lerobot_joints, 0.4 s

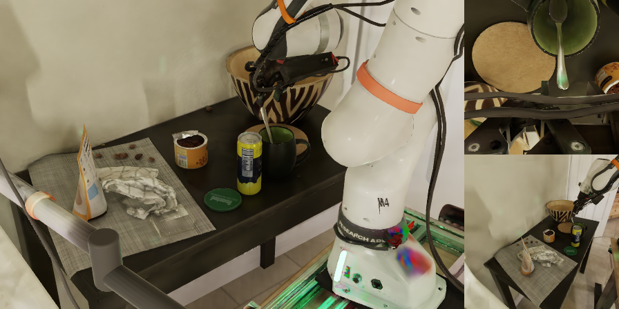R joints -5 -16 -24 -160 -4 164 -11, 410 -191 189, 31 -7 -95, 25 97 1, 46. Camera -441 840 855, 58 -62 -52, -73 -68 0
{"j1.pos": -4.7, "j2.pos": -15.6, "j3.pos": -23.5, "j4.pos": -160.0, "j5.pos": -3.8, "j6.pos": 164.1, "j7.pos": -10.8, "grip.pos": 51}

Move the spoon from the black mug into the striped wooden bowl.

{"j1.pos": 1.9, "j2.pos": -6.5, "j3.pos": -27.2, "j4.pos": -158.2, "j5.pos": 4.7, "j6.pos": 171.0, "j7.pos": -16.6, "grip.pos": 45}
